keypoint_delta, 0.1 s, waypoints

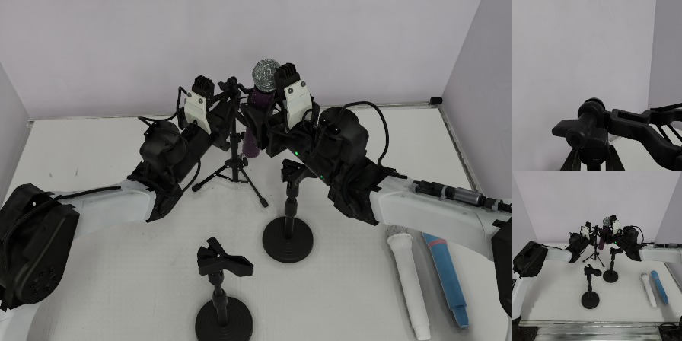R 8 534 587, -61 -4 79, -79 -1 -61, 65. L -52 592 658, 56 -19 81, 82 1 -57, 22. Camera 861, 0 78 63, 100 0 0

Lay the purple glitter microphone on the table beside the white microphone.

R505489509451493461550494538 L501504498481508516516508491
